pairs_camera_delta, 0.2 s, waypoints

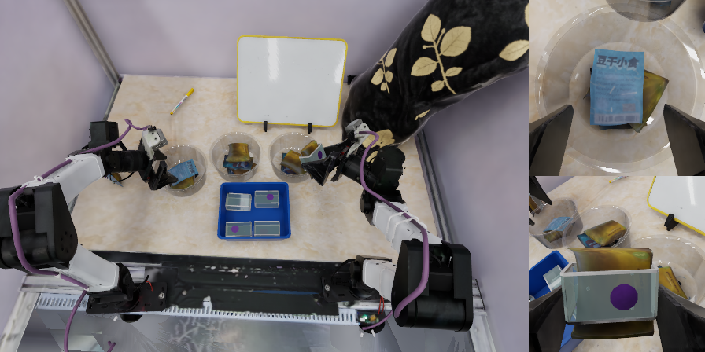R 132 -50 805, -78 -50 36, 61 -52 60, 75. L -284 -26 899, 72 -9 69, 51 75 -43, 86. Camera 864, 0 -49 -87

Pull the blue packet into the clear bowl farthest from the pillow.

R: position x=-1 y=+0 z=+1 rotation rx=-7.7 ry=-1.8 rz=+7.8 grip=-40 | L: position x=-4 y=-2 z=-9 rotation rx=+0.1 ry=-0.1 rz=+0.1 grip=+1
